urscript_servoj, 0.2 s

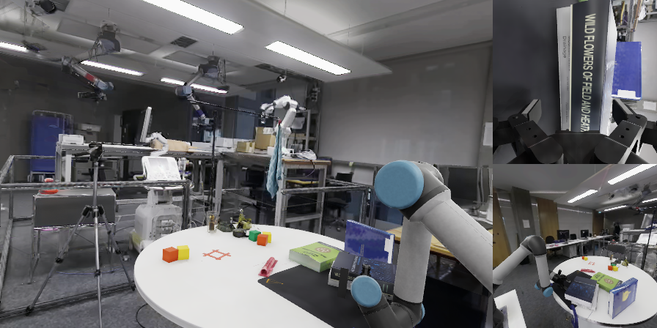R joints -182 -37 126 -228 -147 -54, 514 -89 62, 39 -85 -35, 14 -32 94, 85. Camera 74 917 530, 74 -67 -6, -66 -75 7
servoj([-3.1721, -0.6477, 2.1945, -3.9791, -2.5622, -0.9455])
rq_move(0)

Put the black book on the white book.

servoj([-3.1641, -0.6571, 2.2027, -3.9674, -2.5665, -0.9359])
